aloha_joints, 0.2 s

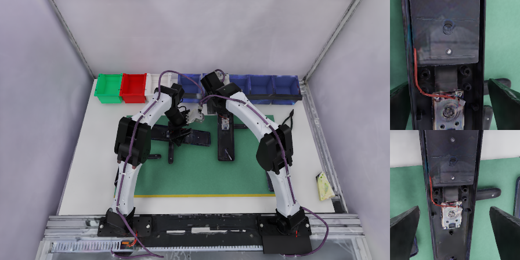R joints 32 132 124 -60 29 26, 466 -96 123, 54 -24 -81, -6 -97 24, 84. L joints -21 133 113 -74 27 63, 371 105 50, -23 -40 -88, -96 -6 28, 84. Camera -104 50 972, 48 -1 -88, -1 -100 1
[-0.374, 2.328, 1.965, -1.283, 0.470, 1.093, 1.00, 0.558, 2.299, 2.159, -1.041, 0.512, 0.448, 0.99]

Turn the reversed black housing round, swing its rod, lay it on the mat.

[-0.394, 2.184, 1.717, -1.009, 0.418, 1.127, 1.00, 0.558, 2.299, 2.159, -1.041, 0.512, 0.448, 1.00]
